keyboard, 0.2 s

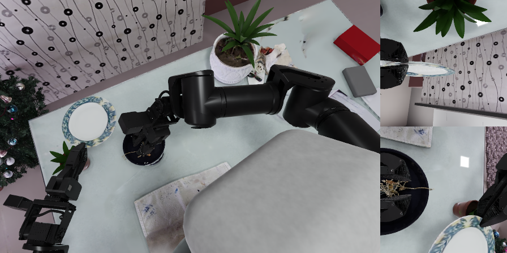R -180 713 154, -55 79 -29, -47 0 88, 24. L -342 664 149, 9 30 95, 2 -95 30, 3. Camera 858, 0 95 31, 100 0 0

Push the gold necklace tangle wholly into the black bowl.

R> a7 f7 s2 x1 L> x3
